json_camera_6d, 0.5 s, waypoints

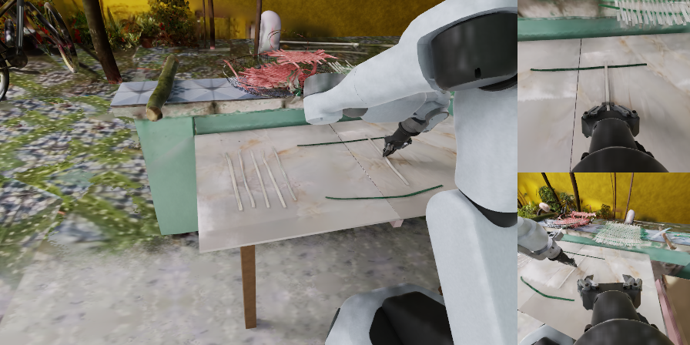R 749 -150 958, -39 2 92, 88 -29 38, 90. L 471 -65 1126, -6 46 89, 99 -10 12, 9. Camera 655, 0 -79 -61
{"right": {"position": [0.749, -0.150, 0.958], "rotation": [-0.275, -0.957, -0.092, 0.878, -0.289, 0.382], "gripper": 0.090}, "left": {"position": [0.471, -0.065, 1.126], "rotation": [-0.149, -0.882, 0.446, 0.987, -0.105, 0.122], "gripper": 0.009}}

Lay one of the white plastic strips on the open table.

{"right": {"position": [0.749, -0.150, 0.958], "rotation": [-0.275, -0.957, -0.092, 0.878, -0.289, 0.382], "gripper": 0.090}, "left": {"position": [0.470, -0.068, 1.125], "rotation": [-0.149, -0.885, 0.440, 0.987, -0.104, 0.126], "gripper": 0.028}}
